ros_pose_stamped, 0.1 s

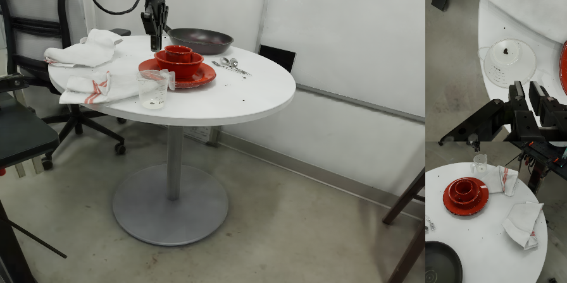R 488 -222 160, 4 0 -100, 87 50 3, 14. Camera 10 -765 342, 69 49 -53, 63 -77 11
pose: {position: {x: 0.4879, y: -0.2217, z: 0.1596}, orientation: {x: 0.500, y: 0.866, z: 0.011, w: 0.015}}
gripper: {position: 0.0139}

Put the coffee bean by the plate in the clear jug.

pose: {position: {x: 0.4758, y: -0.2190, z: 0.1644}, orientation: {x: 0.504, y: 0.864, z: 0.001, w: 0.001}}
gripper: {position: 0.0143}
